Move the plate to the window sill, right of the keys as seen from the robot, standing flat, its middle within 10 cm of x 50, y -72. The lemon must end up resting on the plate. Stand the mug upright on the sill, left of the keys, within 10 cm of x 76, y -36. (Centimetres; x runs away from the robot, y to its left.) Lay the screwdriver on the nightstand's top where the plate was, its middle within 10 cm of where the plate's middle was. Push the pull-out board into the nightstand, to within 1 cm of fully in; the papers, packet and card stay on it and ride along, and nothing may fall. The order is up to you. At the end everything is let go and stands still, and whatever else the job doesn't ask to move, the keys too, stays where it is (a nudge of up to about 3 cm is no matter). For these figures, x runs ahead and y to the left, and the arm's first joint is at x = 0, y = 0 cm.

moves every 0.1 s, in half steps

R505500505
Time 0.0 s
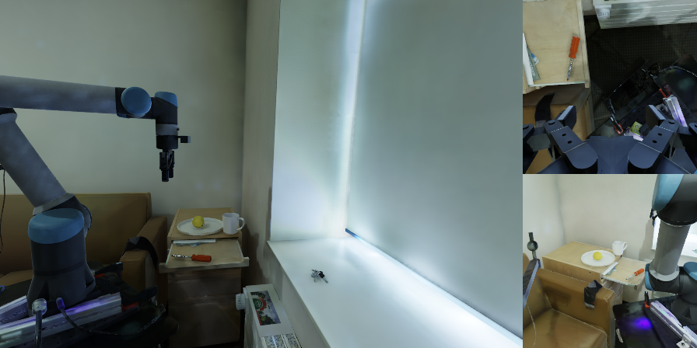C508 R413543483499600500516500401085

R521498522500504500500
R543498545500508500500
R566500571500512500500
R582508596500516498500
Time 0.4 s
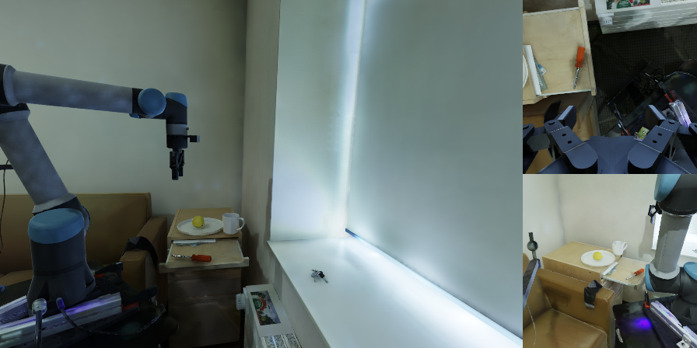C508 R422543492499600500511501401085

R594520620502518498500
R601536643502520498500
R602556664502522500500
R595578679502524500500
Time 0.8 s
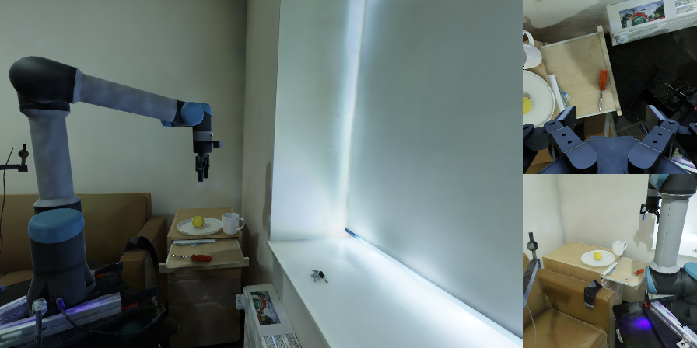C508 R438548514501600502500502400085

R586600688502524500500
R569620689502524500500
R551636688502524500500
R533646675502522500500
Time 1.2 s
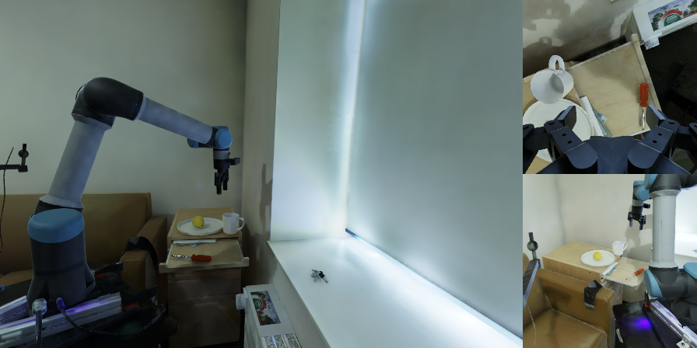C508 R453571553502600504483504402085

R517648659502520500500
R505640636502518500500
R495624611502516502500
R491598582502512502500
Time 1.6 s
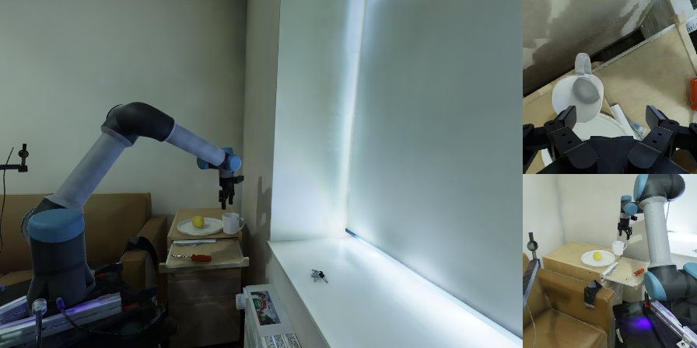C508 R455595577502600505472505404085

R490562549500506502500
R495530521
R495512505
R496506499
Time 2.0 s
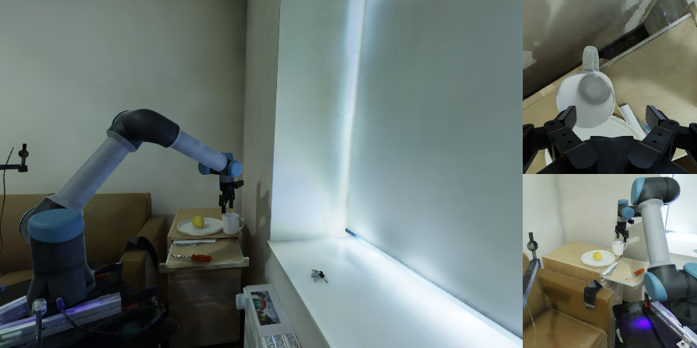C508 R454600582502600505470505405085

R496506499
R496506497
R496506497
R498504500
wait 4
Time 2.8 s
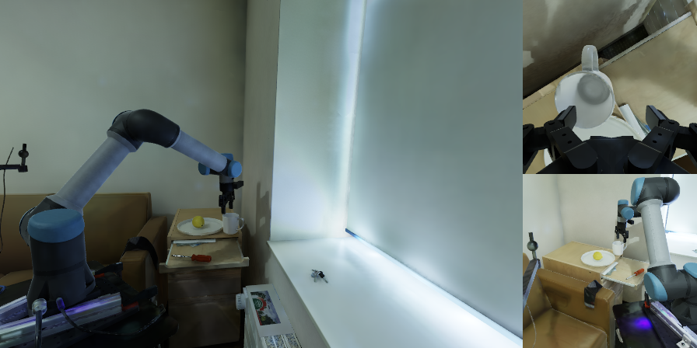C508 R454600582501600505470505405085

R500512498500500500487
R500520498500500500487
R500528498500500500474
R502526500500500500485
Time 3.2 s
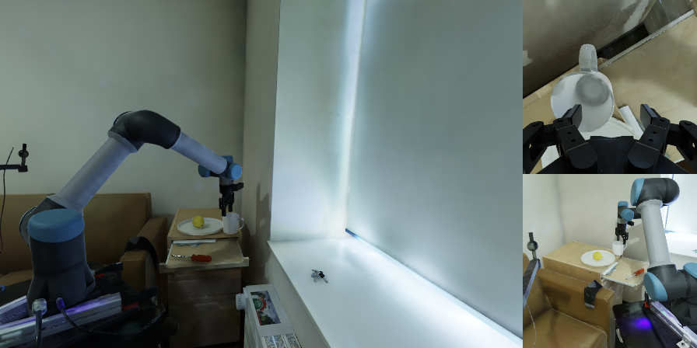C508 R454603581501600505470505405072

R502528500500500500473
R502528498500500500485
R500520498500500500487
R500518498500500500484
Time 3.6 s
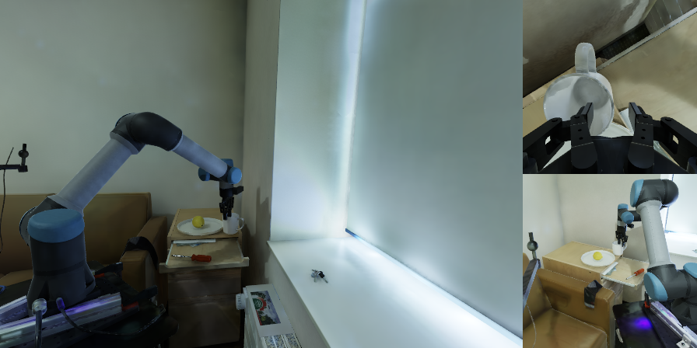C508 R454607582502600505470505405045

R502518498500500500489
R502516498500500500489
R502512498500500500494
R502510498500500500494
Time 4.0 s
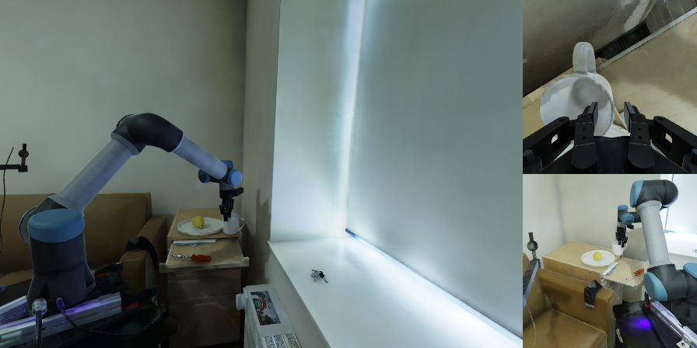C508 R454610582502600505470505405031

R502510498500500500493
R502508498
R502506498500500500472
R502504498500500500473
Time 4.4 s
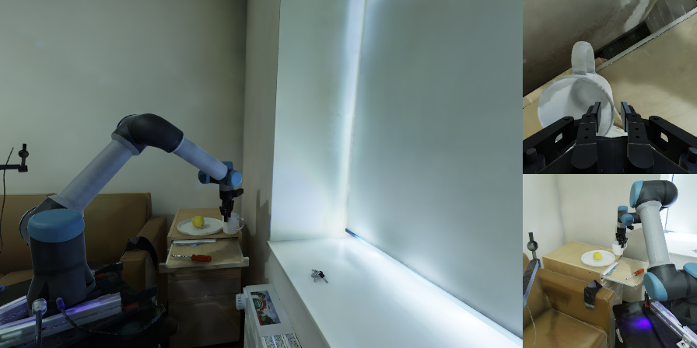C508 R454611582502600505470505405019

R502502498500500500474
R500502498500500500488
R500502498500500500494
R500502498500500500494
R500502498500500500494
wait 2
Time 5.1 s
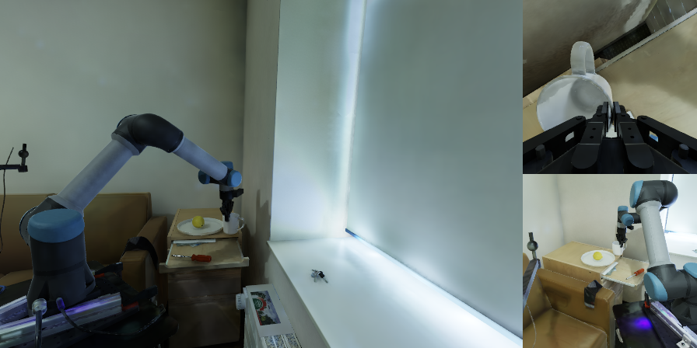C508 R454611582502600505470506405006

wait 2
R501496496
R501490496
R500478498
R502468498
R504460501
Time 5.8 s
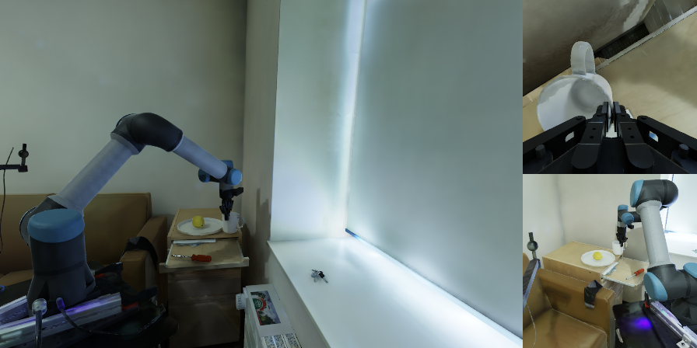C508 R454608581501600505470505405006

R504456501
R504466503
R504476503
R506486503
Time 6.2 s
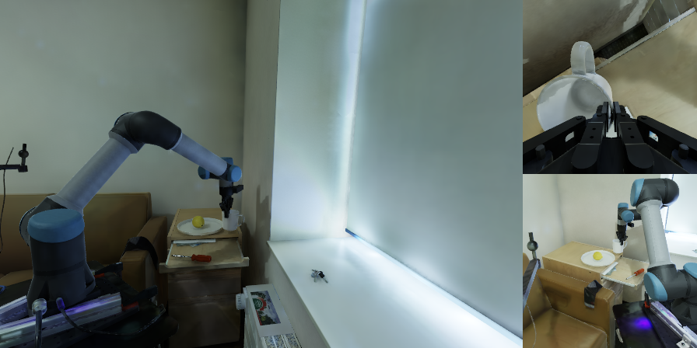C508 R454605581501600505470505405006

R506486503
R504490503
R502494502
R502496500
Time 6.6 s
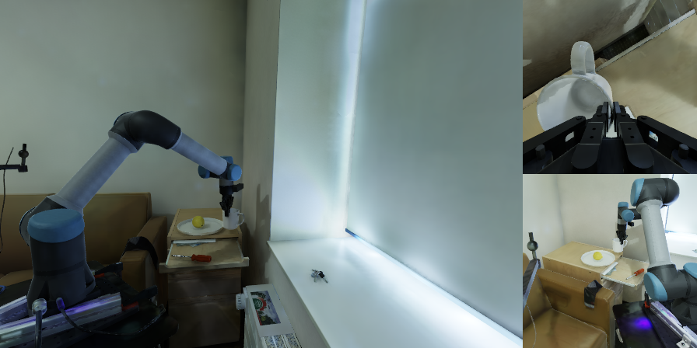C508 R454604581502600505470505405006

hold
hold
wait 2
R519494473500508500494
R563478399500528500494
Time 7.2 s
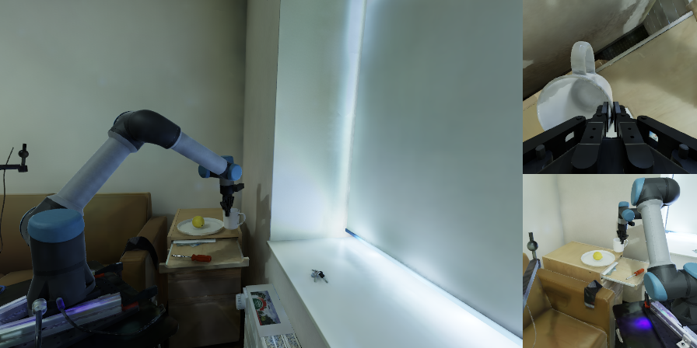C508 R456603578502600505467506406006

R606462300500554500494
R619454223500572500494
R573470305500550500494
R546478309500550500494
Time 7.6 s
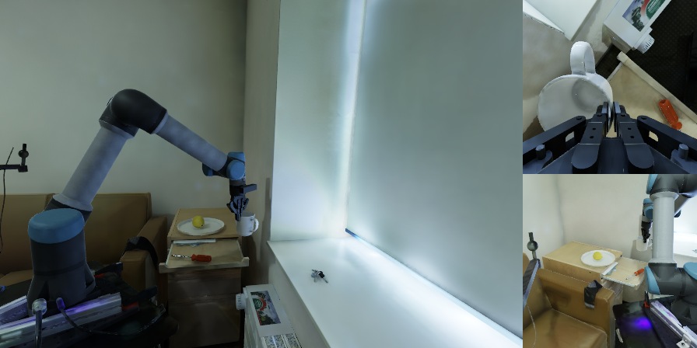C508 R473596540503600504438506422006

R526486320500548500494
R521486315500550500494
R507494416500522500494
R499502478500506502494
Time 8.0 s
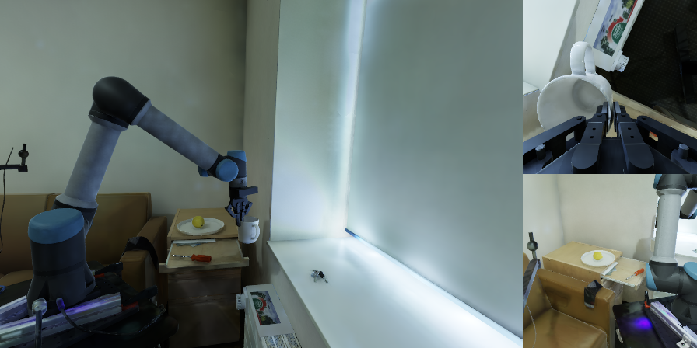C508 R476594514504600504421506439006

R498504498
R498504500
R500504500
R500504500
R500504500
R500504500
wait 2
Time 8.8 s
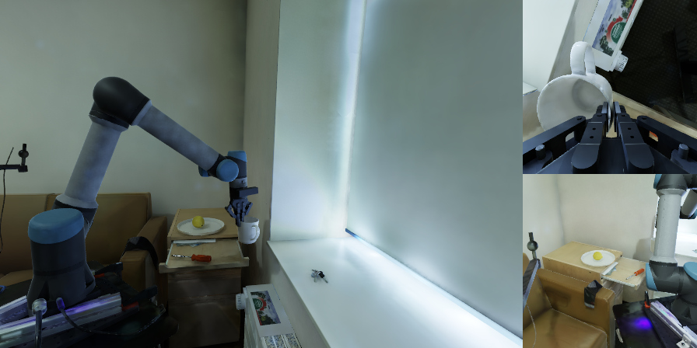C508 R476594514504600504421505439006

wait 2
R516500499500502500494
R559500499500508500494
R616500494500516500494
R664502485500522500494
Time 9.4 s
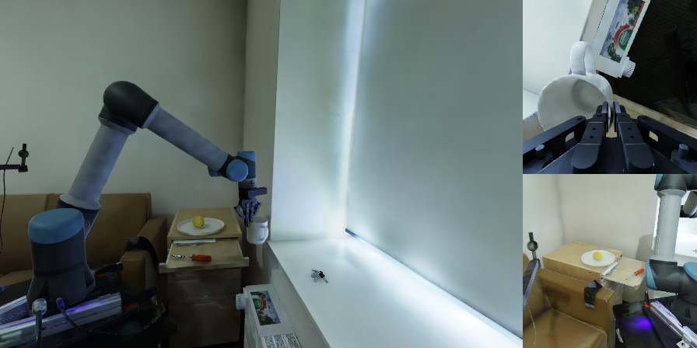C508 R490594514504600503417505444006

R691506471500526500494
R697512460500526500494
R677518453498524500494
R641518455498520500494
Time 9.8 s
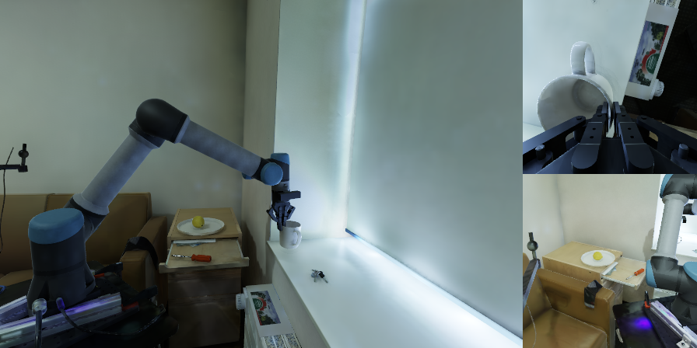C508 R524596507505600502410505458006

R590514466500514500494
R539508482500506500494
R509504495
hold
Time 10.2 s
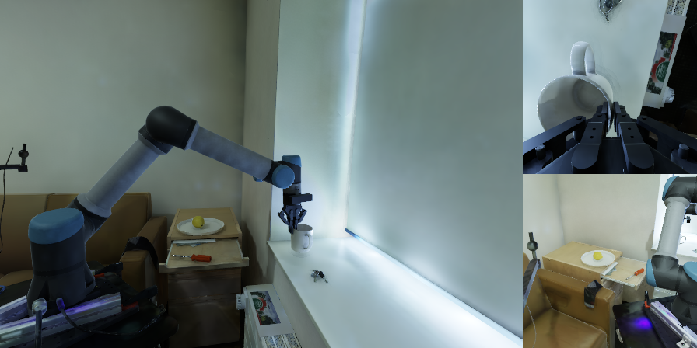C508 R532597504505600502408505462006

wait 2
R500506502
R500512500
R500518500
R498520500
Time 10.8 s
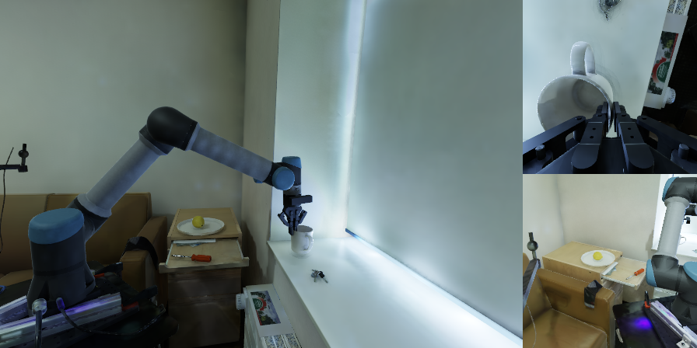C508 R532599504505600502408505462006

R498518500
R498514500
R498510500
R498510500
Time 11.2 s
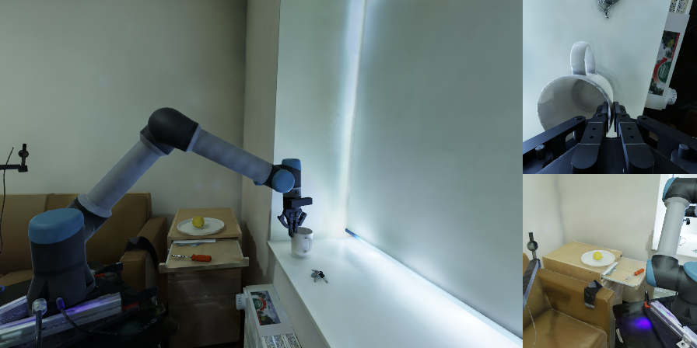C508 R532601504505600502408505462006

R498508500
R498506500
R498504500500500500536
R498502500500500500536
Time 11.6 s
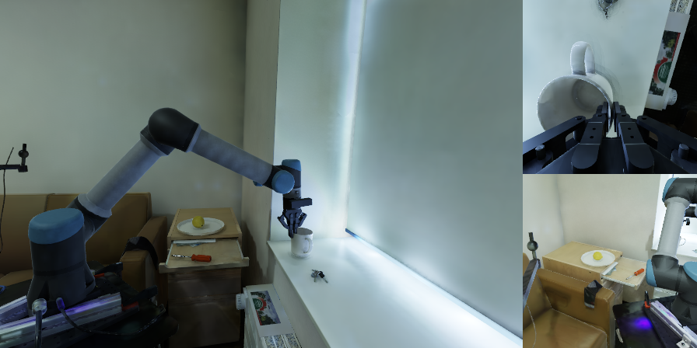C508 R532601504505600502408505462011

R498502500500500500536
R500502500500500500526
R500500500500500500514
hold
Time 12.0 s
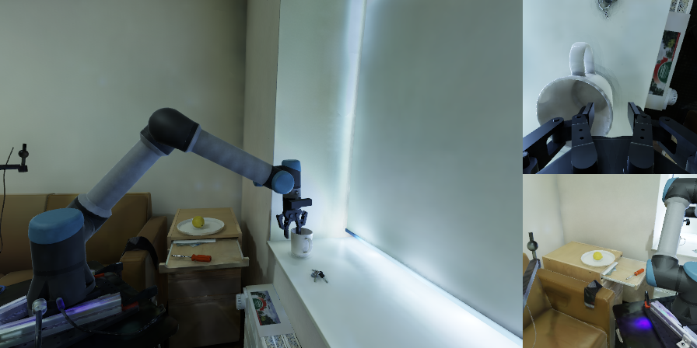C508 R532602504505600502408505462042

hold
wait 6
R500488500
R500476500
R500466500
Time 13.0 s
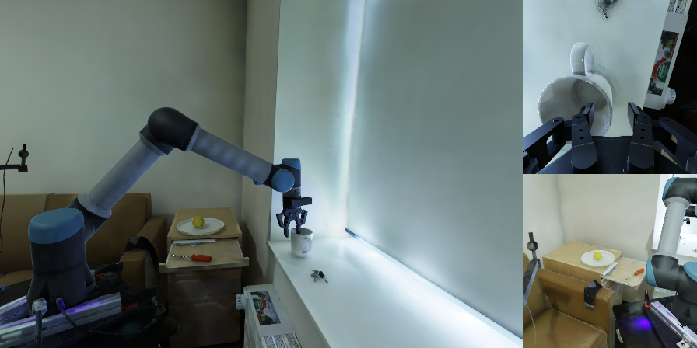C508 R532600504505600502408505462042

R502464500
R502462500
R502462500
R500472500
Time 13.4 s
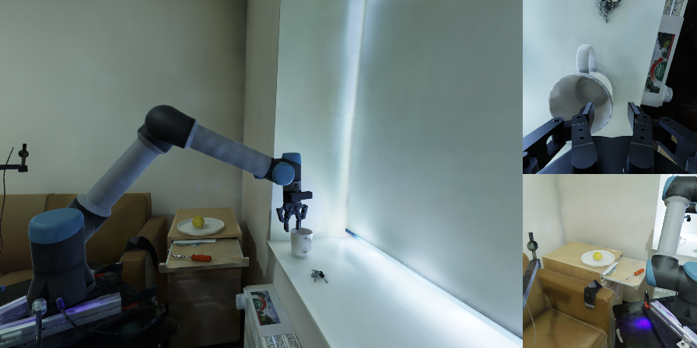C508 R532594504505600502408505462042

R502484500
R502494500
R502496500
R500496500
hold
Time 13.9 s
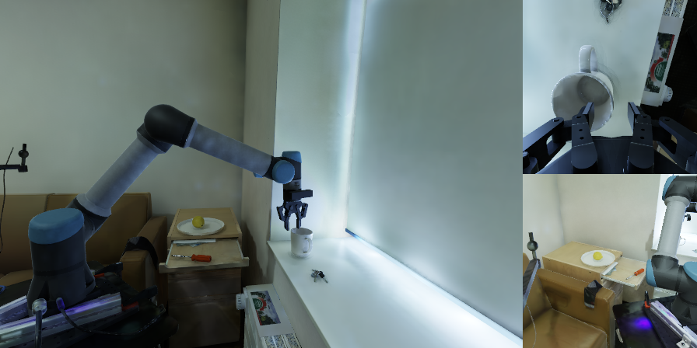C508 R532593504505600502408505462042

hold
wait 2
R479498507500496502500
R428496521499488504500
R367494536497478506500
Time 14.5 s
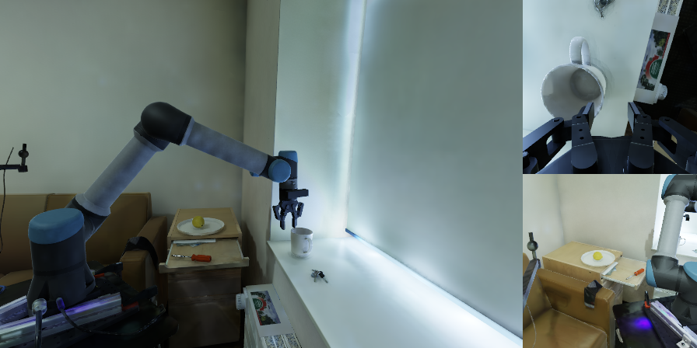C508 R524593506503600502410504458042

R326494539497470506500
R327496531497470506500
R372498518497478504500
R440500509498490502500
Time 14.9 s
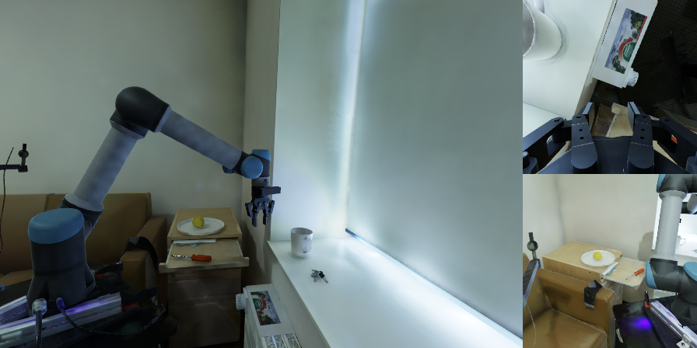C508 R497592511500600500417500444042

R486500502
hold
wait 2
R491508521
R466524576500496500500
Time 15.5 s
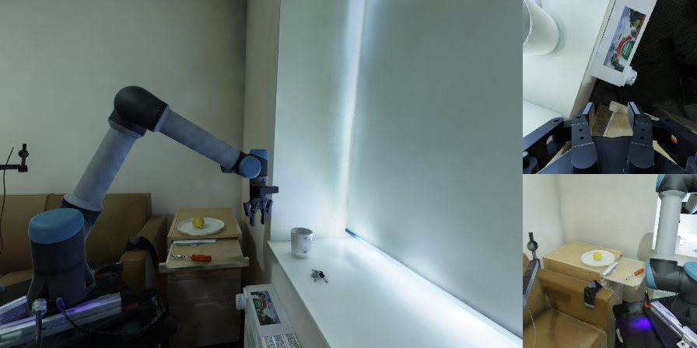C508 R496592512500600500418500443042

R428546651500492500500
R381570714500490500500
R335586749500488500500
R381560665500492500500
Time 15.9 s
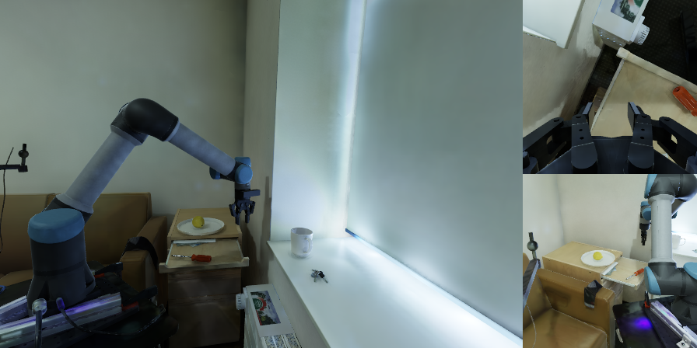C508 R477602545500600500421500439042

R359564662500492500500
R328574665500492500500
R346566644500492500500
R355558613500492500500
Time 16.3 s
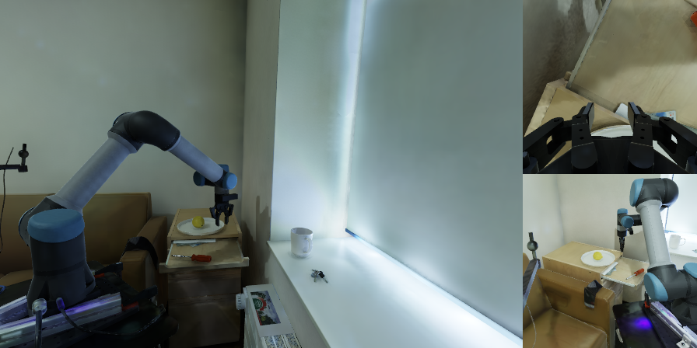C508 R448614575500600500425500434042

R366552592500494502500
R364554590
R437526539
R484510512
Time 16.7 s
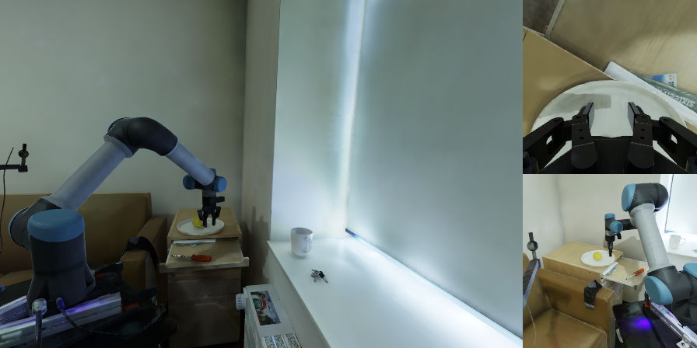C508 R429621588500600500427500432042

R500504502
R500504502
R498504500
R498504500
R498504500
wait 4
R500512500
R500524498
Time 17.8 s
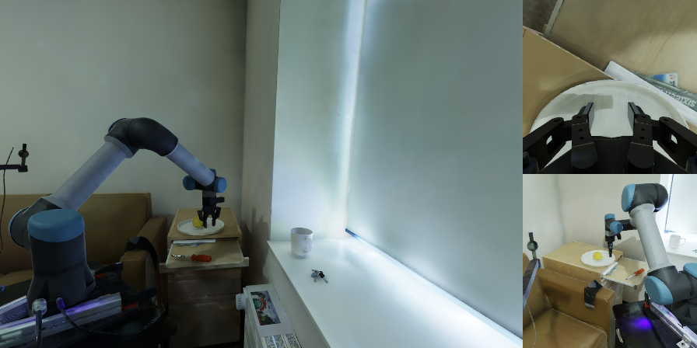C508 R429622588500600500427500432042

R501530496
R499526496
R499520496
R501516496
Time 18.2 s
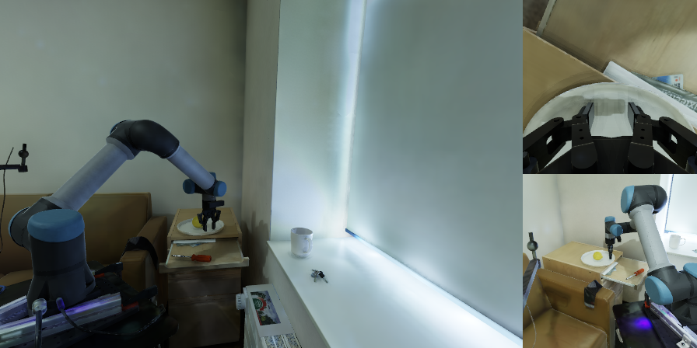C508 R428627588500600500427500432042

R501510496
R501508496
R506504491
R512504486
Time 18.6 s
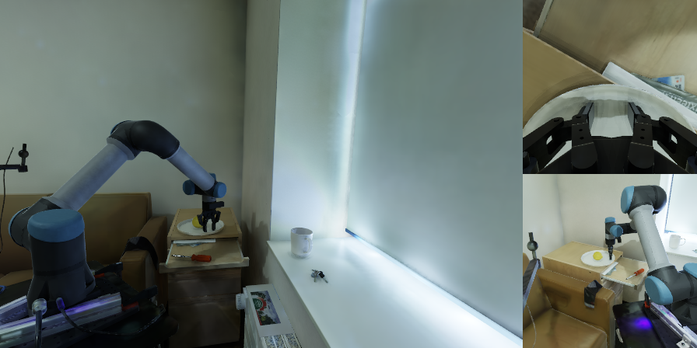C508 R429628587500600500427500432042

R517502482
R519498483
R519494481
R524494477
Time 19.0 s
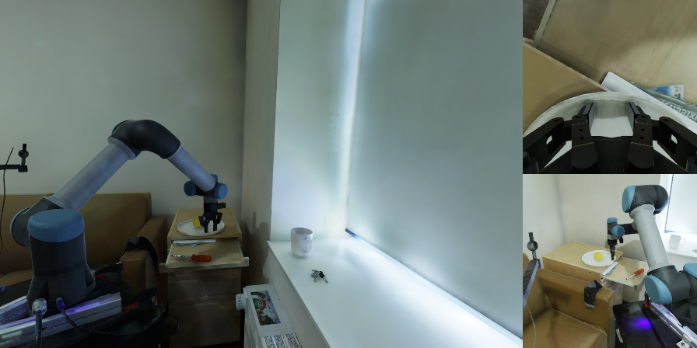C508 R431629584499600500427499432042

R524494475
R526496476
R526494476
R526494476
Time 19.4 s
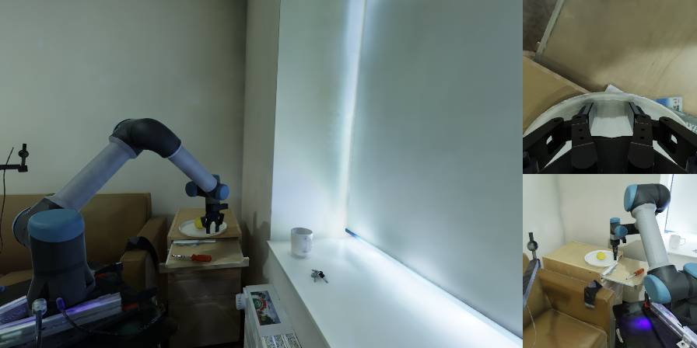C508 R435629581499600500427499432042

R526494476
R526494476
R526494476
R524494473
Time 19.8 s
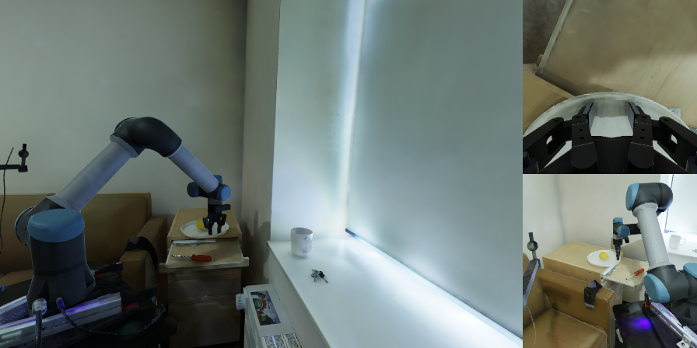C508 R438629577499600500427499432042

R524494475
R526494476
R526496476
R524496475
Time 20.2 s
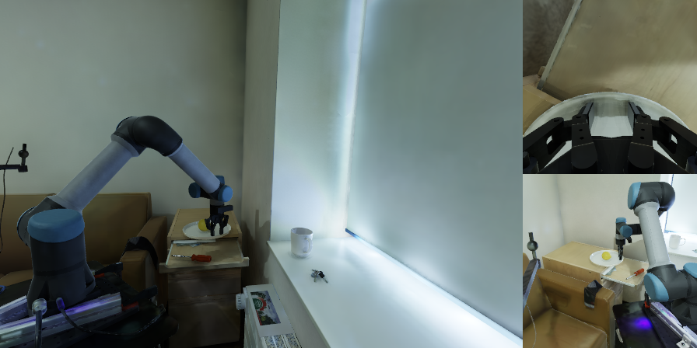C508 R442629573499600500427499432042

R519494483
R517494484
R517494484
R514494486
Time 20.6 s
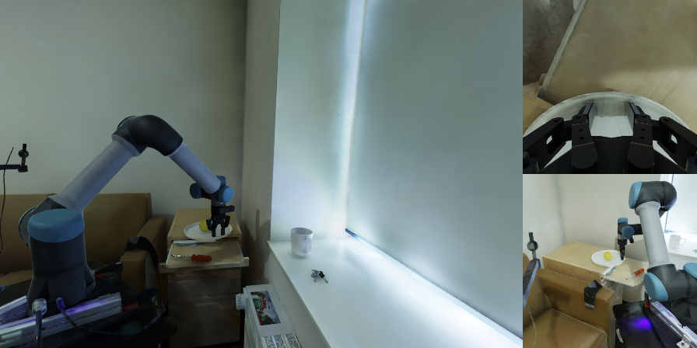C508 R444629571499600500427499432042

R512494490
R511494492
R509490491
R507486495
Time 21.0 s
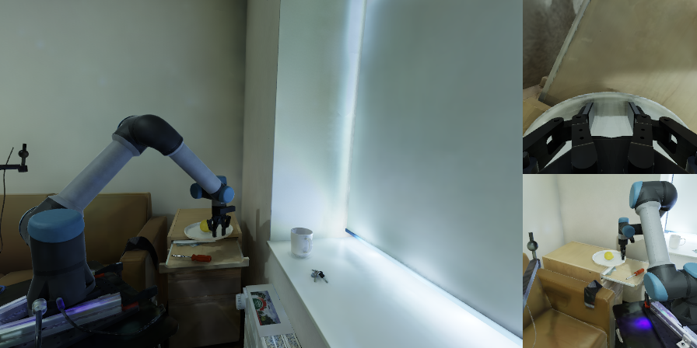C508 R445629570499600500427499432042

R505476497
R504466499
R502458500
R502458502
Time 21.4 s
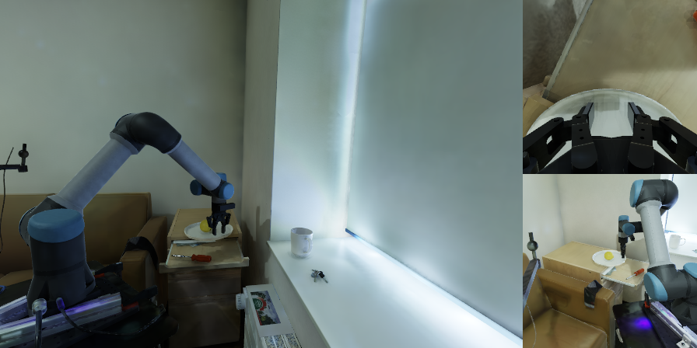C508 R444624570499600500427499432042

R502470502
R504482503
R504490503
R504490501
R504492501
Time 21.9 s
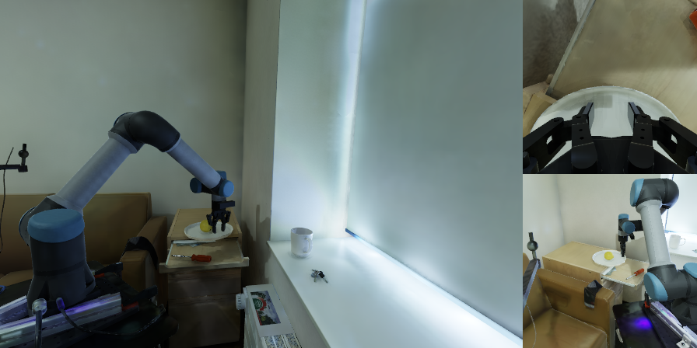C508 R444622570499600500427499432042

R504492501
R502494500
R502496500
hold
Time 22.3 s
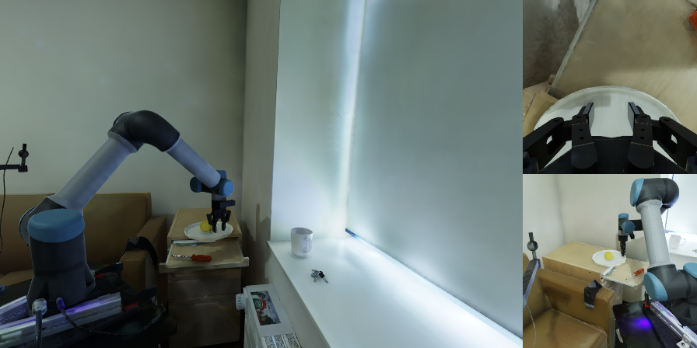C508 R445621570500600500427500432042

hold
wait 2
R499500492500496500500
R498500475500490500500
R498500451500480498500
